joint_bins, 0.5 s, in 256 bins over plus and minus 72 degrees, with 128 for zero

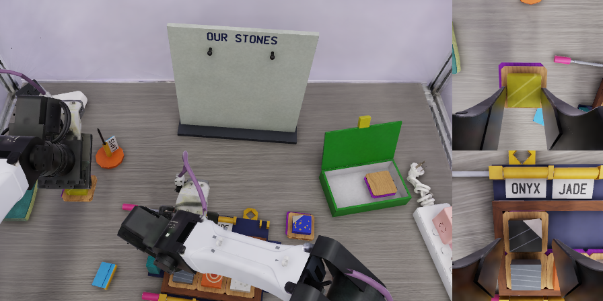R joints 60 128 99 -47 33 65, 284 71 45, 57 -8 -82, -15 -99 0, 58. L joints -3 94 76 -43 -2 -2, 378 288 150, 49 0 -87, -1 -100 0, 40. Camera -11 2 861, 54 -1 -84, -1 -100 1

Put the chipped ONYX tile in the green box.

126 120 115 134 128 126 172 128 128 128 128 128 128 0
